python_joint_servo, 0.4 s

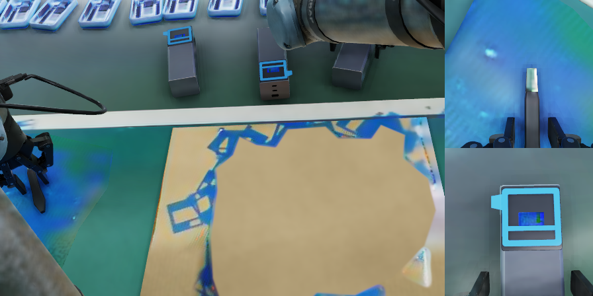R joints -64 -131 -83 -46 82 43, 746 -115 25, 23 -7 -97, -31 -95 0, 79. L joints -54 -103 -127 -36 90 6, 453 457 15, 8 4 -100, 51 -86 0, 37. Camera -12 -16 673, 62 16 -77, 9 -99 -14
right.servo_j([-1.113, -2.282, -1.452, -0.809, 1.430, 0.756])
right.gripper.move(0.079)
left.servo_j([-0.938, -1.797, -2.225, -0.626, 1.574, 0.099])
left.gripper.move(0.037)

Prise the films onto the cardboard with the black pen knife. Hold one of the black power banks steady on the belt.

right.servo_j([-1.114, -2.280, -1.451, -0.810, 1.430, 0.751])
right.gripper.move(0.038)
left.servo_j([-0.938, -1.797, -2.225, -0.628, 1.574, 0.099])
left.gripper.move(0.000)
